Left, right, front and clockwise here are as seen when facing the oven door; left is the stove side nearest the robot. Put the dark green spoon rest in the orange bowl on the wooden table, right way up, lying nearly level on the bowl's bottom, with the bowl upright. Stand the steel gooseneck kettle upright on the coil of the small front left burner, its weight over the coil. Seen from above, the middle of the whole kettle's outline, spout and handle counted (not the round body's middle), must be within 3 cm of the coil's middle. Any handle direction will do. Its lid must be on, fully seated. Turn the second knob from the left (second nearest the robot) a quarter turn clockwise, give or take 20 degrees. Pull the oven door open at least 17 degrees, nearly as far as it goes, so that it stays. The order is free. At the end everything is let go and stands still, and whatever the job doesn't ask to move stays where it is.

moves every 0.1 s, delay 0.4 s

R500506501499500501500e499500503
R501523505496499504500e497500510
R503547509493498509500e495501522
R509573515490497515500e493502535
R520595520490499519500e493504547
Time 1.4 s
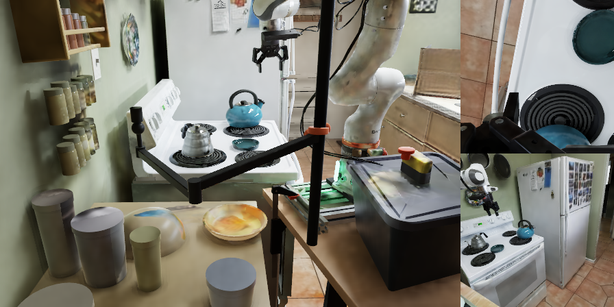C520 R542556646505599509403507475088e602468540

R534610521491502520500e494507557
R548617518493506519500e498511563
R562618510496510516500e502514564
R573613500499513512500e506517561
R578603489500514507500e510518556
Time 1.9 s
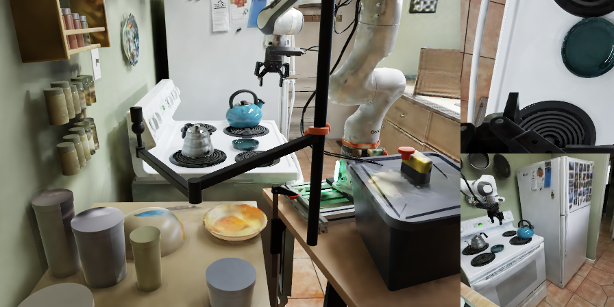C520 R544576649491600499404491474088e600469549

R576587480501513502500e513518547
R564567477501510499500e513515536
R544543480501507498500e510511523
R522521489501504499500e506505511
R507506496
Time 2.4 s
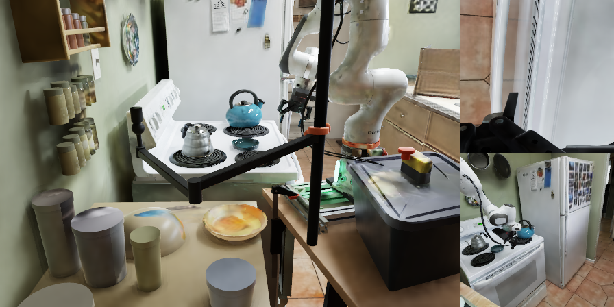C520 R569619651473596496404473489088e600474571

R500498501
R499496501
R501496501
R502496501
R502497500
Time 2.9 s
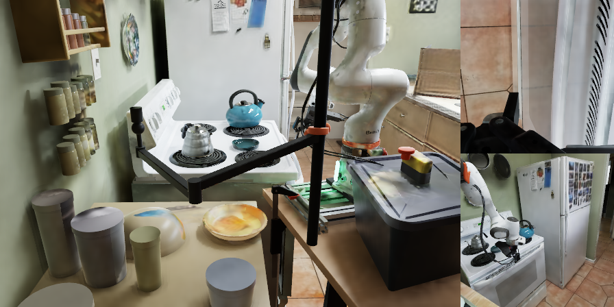C520 R583635646474597497403474497088e603479580

R502497499
R501497498
R501497498
R500498499
hold
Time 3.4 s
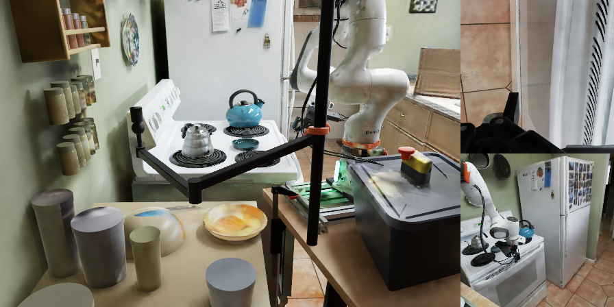C520 R583635646474597498404474497088e603478580

hold
hold
hold
R497510500500500500486
R495519500500500500486
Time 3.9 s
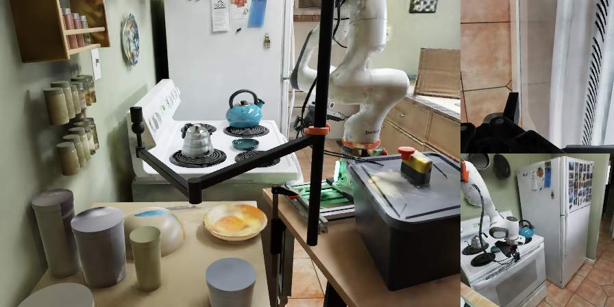C520 R583634646474597499403474497088e603478579

R491533500500500500463
R488545501499499500473
R490542502499499500475
R490544506499500500475
R489545509500500501484
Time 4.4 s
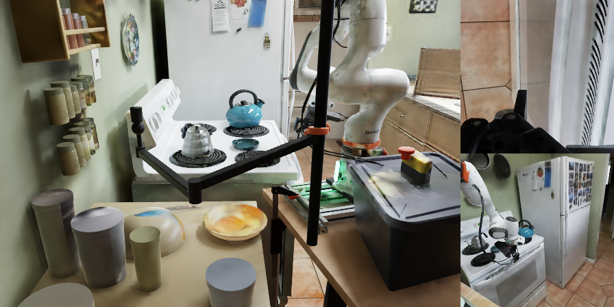C520 R583635645474597500404474497075e603479581

R489545510500500501493
R488546509
R489543509
R490540509
R493530509
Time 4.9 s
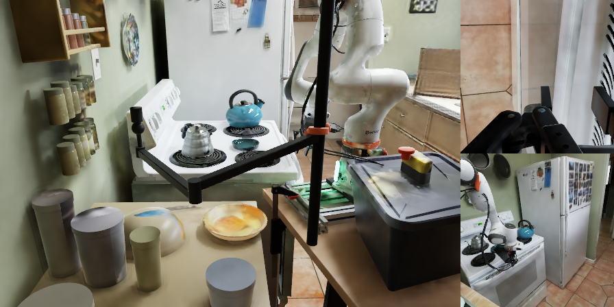C520 R579647643475597499403475496040e603486591

R495521508
R497514508
R497509507
R498508507500501501460
R498508506500501501460
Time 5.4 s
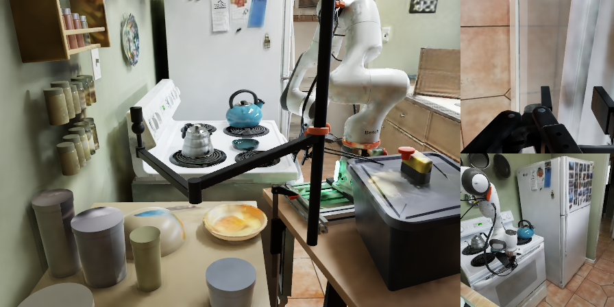C520 R577658644475597499403475496040e604494601

R498508505500501501463
R499507503500500500473
R503505500500500500481e502504504
R503505500500500500481
R503505500500500500480
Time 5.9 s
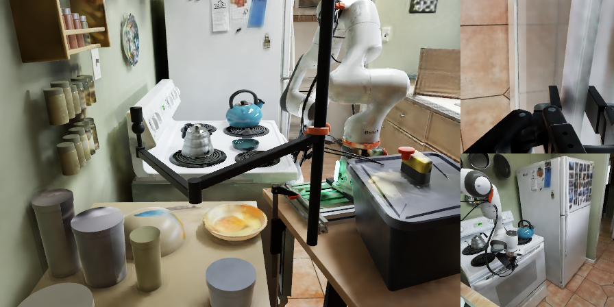C520 R576659645474597499403474496023e605496602

R503505500
R503505500
R503505500
R503505500
R509506500499500501490
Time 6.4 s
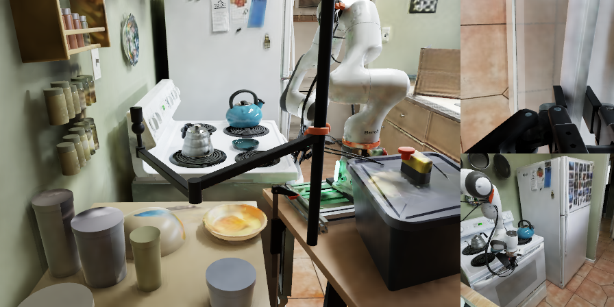C520 R576660645474596499404474497020e605496603

R516507500499500502490
R528509501499499505490
R539511501499499507490
R551514501499500509490
R562517501500500509490
R566519501500500509490
R565521501500501508490
R562522501500501508490
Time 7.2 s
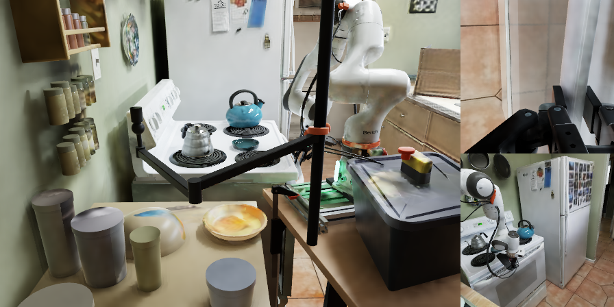C520 R577660645468595498405468496020e611497603

R560523501500500507490
R559525501500499507490
R559526501500499507490
R559528501500499507490
R558529501500499507490
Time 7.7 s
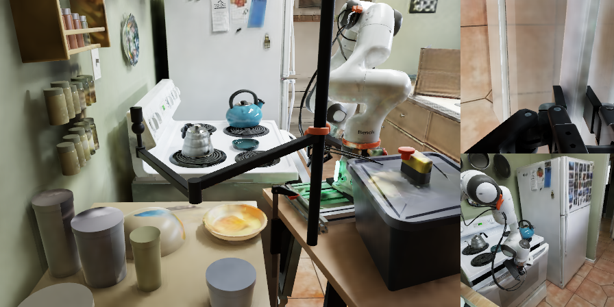C520 R593663646455589498411455497020e628501604

R557531501500499506490
R556532501500498506490
R543526501499498503490
R531521501
R520515500499497498490
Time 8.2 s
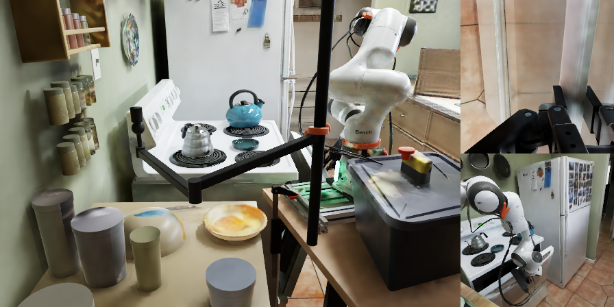C520 R608669647444583499417444498020e641508603

R511511500499497498490
R502506500499496495490
R494502500499496493490
R494502500499497493520
R495502500499497493520
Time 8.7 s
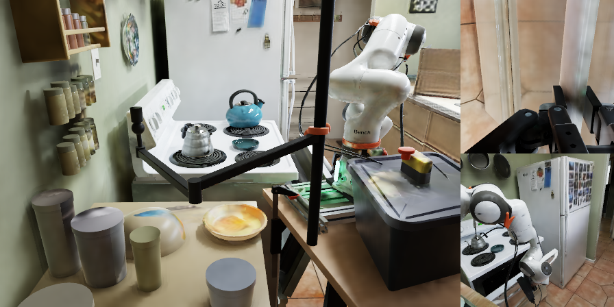C520 R618673647438579500421438499020e648514603

R495502500499497494520
R494500498498498497513
R496498496498498498500
R498497496
R499497496
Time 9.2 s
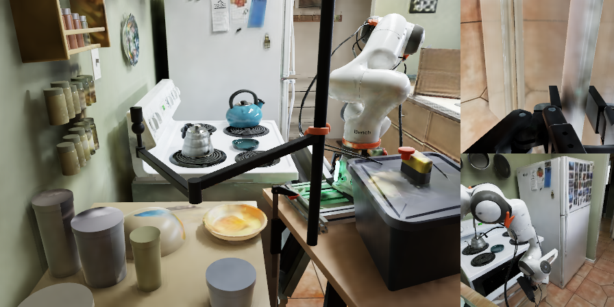C520 R618674648441581500419441497031e648514603

R499497496
R500497496
R501496496
R502496496
R502496497
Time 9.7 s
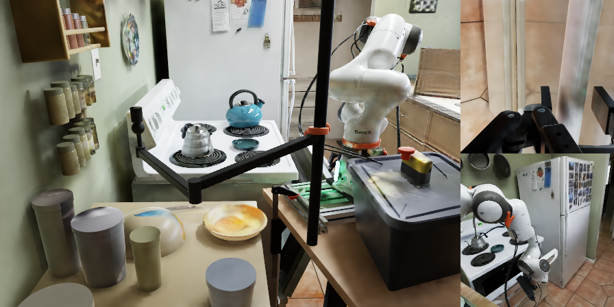C520 R617675648442581499419442496040e646514604

R506490497
R510484498
R516473499
R519464500
R513450500500499500500
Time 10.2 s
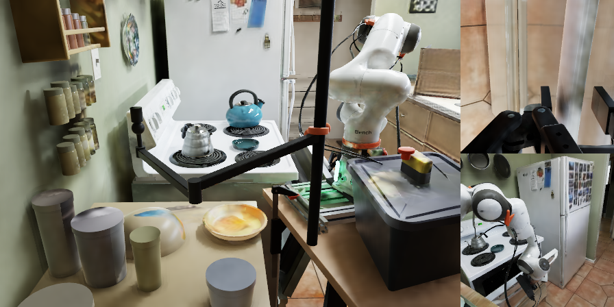C520 R617674647443582498418443497040e645513604

R506439500500499498500
R494429499500497495500
R485423497500496493500
R480421497500495491495
R477420496500495491495
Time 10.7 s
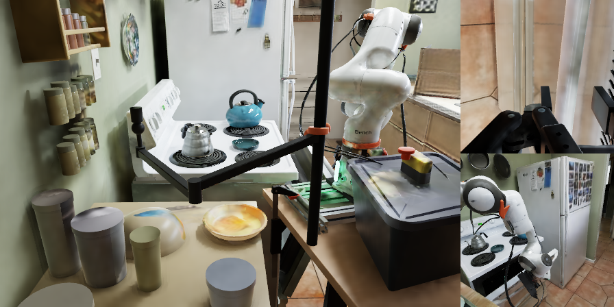C520 R624665648446584498416446496040e642505600

R478420495500495490494
R481421494500496490500
R483425493500496491500
R485428494500496491500
R489443494500497493500
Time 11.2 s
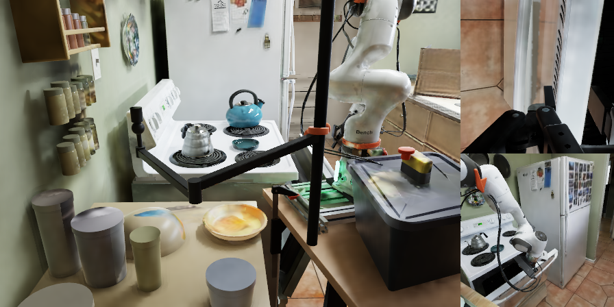C520 R620639650456590497411456492035e627486587

R491456495499498495500
R495475495
R497489496
R499497497
R499501499
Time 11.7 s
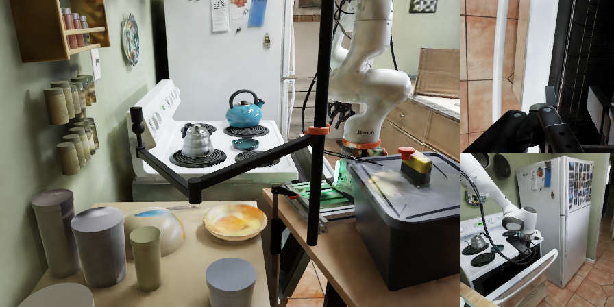C520 R614614650468595497406468488033e613473568

hold
hold
R500500503
R501500504
R501500504
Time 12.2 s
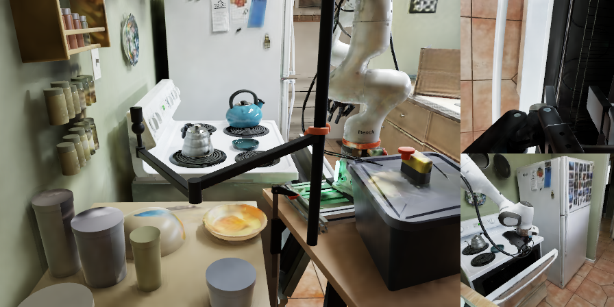C520 R613609649471596496405470488033e610471562

R501500504
R501501503
hold
hold
hold
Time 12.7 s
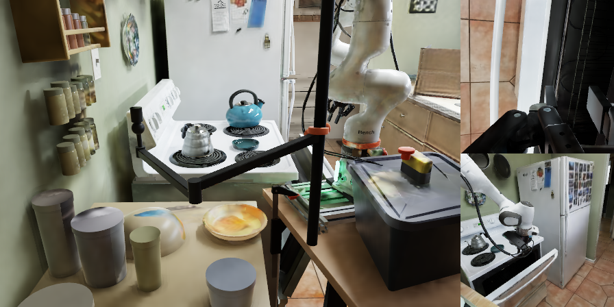C520 R613609649470595495406469488033e610471562

hold
hold
hold
R492501503501498500500e499500501
R472505513500495499500e498503510
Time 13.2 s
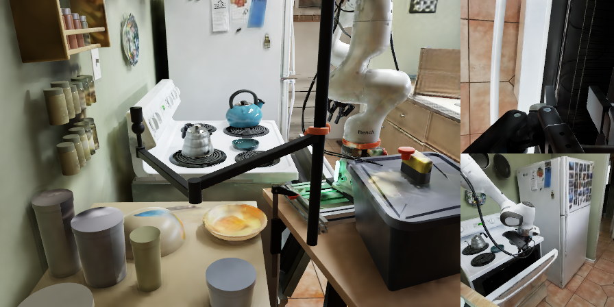C520 R613609649469595495406469487033e610471563

R441511526500490499500e496508524
R405518537500485498500e491514539
R372527540500482497500e483520551
R399524531501487497500e485518542
R388529524501487498500e479522545
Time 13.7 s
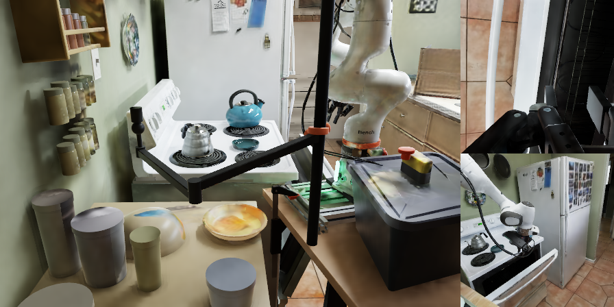C520 R610609650469595494406469484033e610472565

R382531515502487499500e472525545
R371533507502486499500e465529544
R402526503502491500500e471523533
R414524497502493500500e472522527
R443518499502496500500e480516519
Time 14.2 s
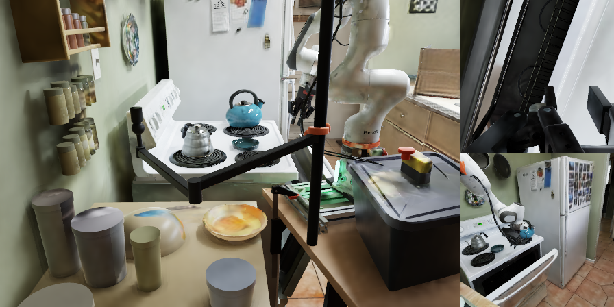C520 R570616658473595487412470463033e604477577

R466512503e487511513
R482508505
R492506506502502499500
R496504505502503499500
R497504504502503499500
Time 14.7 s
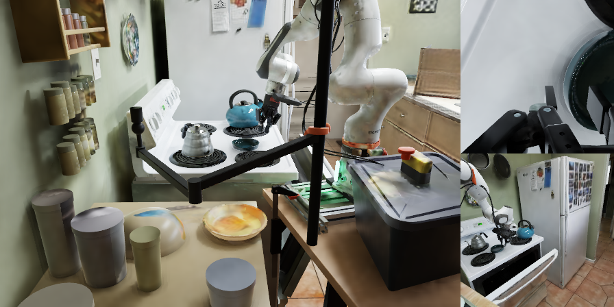C520 R535623654475595483419469450033e594483586

R497503503502503499500
R497503502
R498503500
R499502499
hold
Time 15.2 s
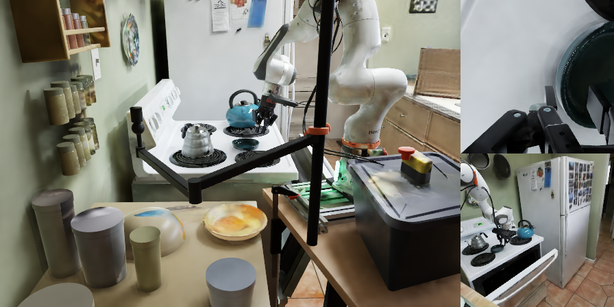C520 R533624655475595483419469450033e593485588

R502500499
R503500499
R502500499
R502500499
hold
